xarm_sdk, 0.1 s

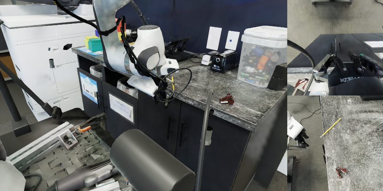R 608 90 -28, 25 2 -97, -5 100 1, 50. Camera 87 -401 401, 57 67 -48, 76 -65 0
arm.set_servo_cartesian([607.8, 89.7, -27.5, 179.6, 14.5, -177.2])
arm.set_gripper_position(483)

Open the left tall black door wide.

arm.set_servo_cartesian([637.7, 96.0, -54.4, 179.8, 17.3, -177.3])
arm.set_gripper_position(482)
